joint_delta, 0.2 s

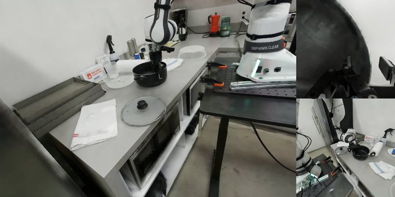R joints -9 32 2 -134 -6 167 -53, 495 -42 75, 0 1 -100, -79 61 0, 50. Camera 113 729 472, 46 -71 -54, -88 -43 -18

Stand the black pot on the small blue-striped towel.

R500501500501500501500501
